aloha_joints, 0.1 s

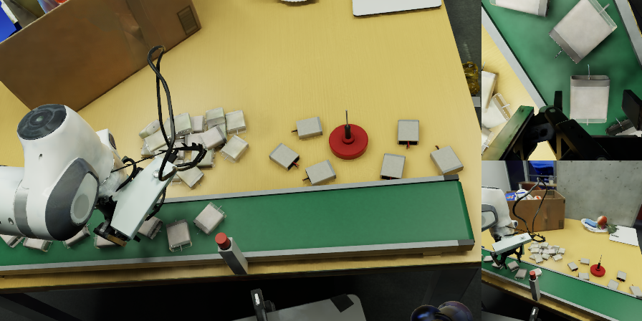R joints 49 37 -31 -127 40 154 -72, 513 120 70, 0 -2 -100, -84 54 -1, 64. Camera 109 -225 871, 53 16 -84, -6 -97 -22
[0.851, 0.640, -0.539, -2.221, 0.706, 2.680, -1.254, 0.72]

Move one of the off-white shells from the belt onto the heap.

[0.807, 0.675, -0.493, -2.194, 0.750, 2.695, -1.291, 0.73]
